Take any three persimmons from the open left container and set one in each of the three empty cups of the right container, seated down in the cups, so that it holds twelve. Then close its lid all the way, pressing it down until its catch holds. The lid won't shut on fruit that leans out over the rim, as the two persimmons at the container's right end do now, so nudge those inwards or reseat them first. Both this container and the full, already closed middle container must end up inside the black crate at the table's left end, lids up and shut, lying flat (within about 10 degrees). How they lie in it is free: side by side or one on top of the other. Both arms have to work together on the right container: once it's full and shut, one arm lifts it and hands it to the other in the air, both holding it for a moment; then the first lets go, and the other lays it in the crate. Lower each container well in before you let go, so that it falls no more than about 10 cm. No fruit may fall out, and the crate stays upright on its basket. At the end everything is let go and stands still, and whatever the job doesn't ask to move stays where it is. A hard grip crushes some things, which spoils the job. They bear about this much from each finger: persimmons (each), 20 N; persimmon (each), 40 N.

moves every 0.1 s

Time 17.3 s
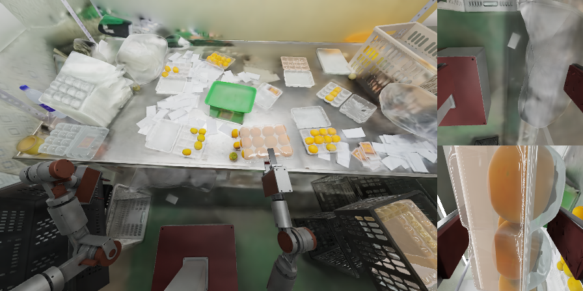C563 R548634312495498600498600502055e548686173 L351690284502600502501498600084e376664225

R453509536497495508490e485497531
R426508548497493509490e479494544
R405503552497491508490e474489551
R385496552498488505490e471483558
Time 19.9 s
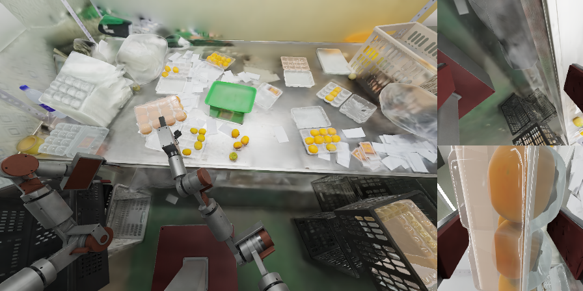C563 R438627345461499592499600501055e521663222 L368674303544587521548458577084e369657234

L521461519518521488500e489489512
L516464515516517490500e491491510
L512471510513512492500e493493507
L507482505508507495500e496496504
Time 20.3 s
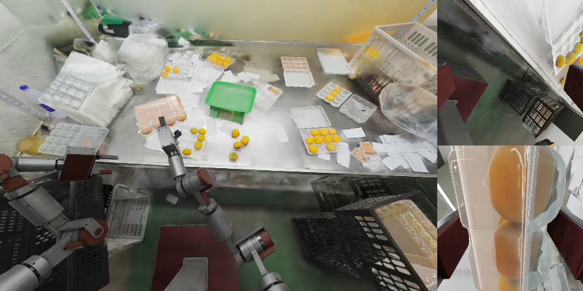C563 R438627345461499592499600501055e521663222 L374661308560576526556437553084e365654237

L502494502503503498500e499498502
hold
hold
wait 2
L504499503501501499500e500500500
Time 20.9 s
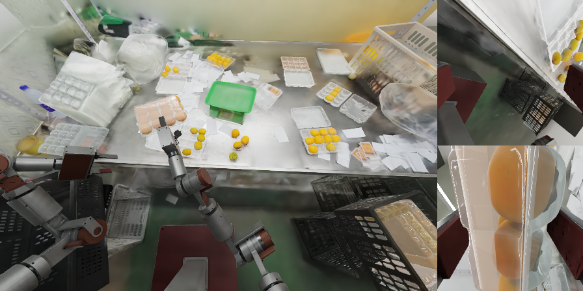C563 R438627345461499592499600501055e521663222 L375659309562574526556435551084e365653238

L514495512505504495500e499500500
L526489522510508490500e497500501
L535482529514509486500e496500501
L542474533517509482500e495500501
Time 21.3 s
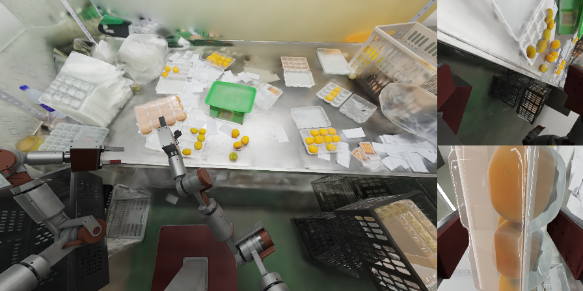C563 R438627345461499592499600501055e521663222 L387653319576558530549419532084e364653238

L544467534517508478500e495500501
L539461533516506476500e494499501
L531458531515502476500e494499501
L522460529512499477500e495500500
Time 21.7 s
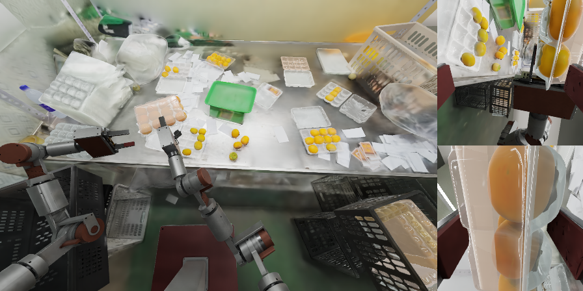C563 R438627345461499592499600501055e521663222 L402636333591521535519402508084e361653238

L513466525509498479500e495500500
L506474519506497484500e496500500
L502485512503498491500e498500500
L500494505501499497500e499499501
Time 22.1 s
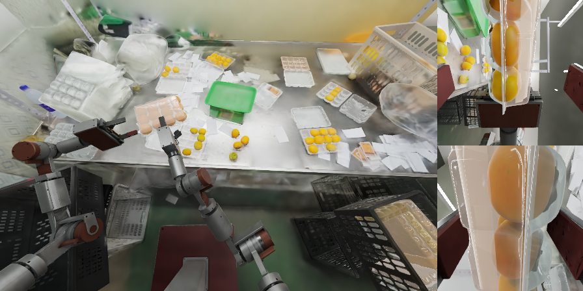C563 R438627345461499592499600501055e521663222 L404627340592500538500400500084e360653238

hold
hold
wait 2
L519500511500499499500e511496503
L554498531500497499500e530486509
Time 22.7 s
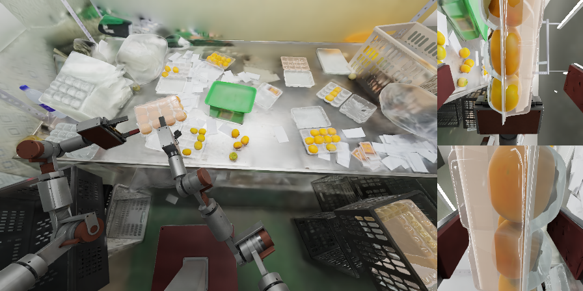C563 R438627345461499592499600501055e521663222 L410627345592499540499400500084e362652239

L564497532501497500500e535484510
L534496514e519491505
L507499502
hold
